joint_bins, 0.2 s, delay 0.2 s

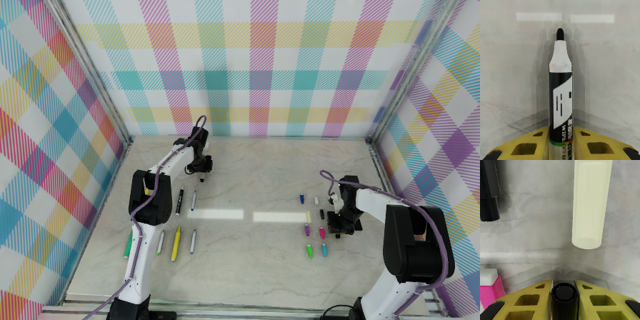R joints -2 103 57 -44 -2 -2, 296 -312 12, 1 3 -100, 0 -100 -3, 13. L joints -12 144 123 -47 -2 -12, 560 191 22, 35 -3 -94, -1 -100 3, 15. Camera -80 4 868, 63 3 -77, 3 -100 -2

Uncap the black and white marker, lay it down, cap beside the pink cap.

128 129 129 128 128 128 0 128 128 128 128 127 128 0
